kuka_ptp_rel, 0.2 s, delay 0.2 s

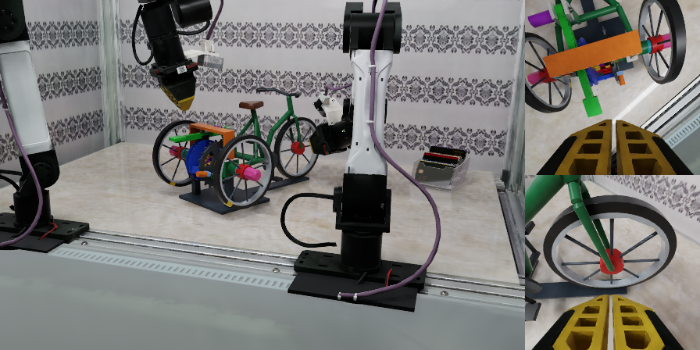R joints 8 110 60 13 -42 -27, 453 -128 98, 50 74 -45, 84 -55 2, 0. L joints -51 82 86 -77 -1 -4, 192 82 222, 20 -19 -96, -71 -71 0, 0. Camera -865 -412 398, 92 29 -27, 30 -95 1

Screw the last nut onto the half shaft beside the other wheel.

R: PTP_REL {A1 0.35, A2 0.63, A3 0.99, A4 -0.65, A5 0.24, A6 -0.10}
